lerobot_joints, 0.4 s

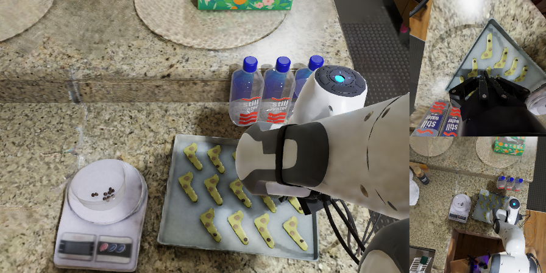R joints -7 -1 -12 -148 6 151 -30, 434 -144 39, 7 2 -100, -10 99 1, 5. Camera 90 180 812, 55 -24 -80, -37 -93 2
{"j1.pos": -6.9, "j2.pos": -0.5, "j3.pos": -12.2, "j4.pos": -148.2, "j5.pos": 6.1, "j6.pos": 150.8, "j7.pos": -29.6, "grip.pos": 6}

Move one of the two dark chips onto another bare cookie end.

{"j1.pos": -5.1, "j2.pos": 2.3, "j3.pos": -10.4, "j4.pos": -145.3, "j5.pos": 2.3, "j6.pos": 147.3, "j7.pos": -19.5, "grip.pos": 0}
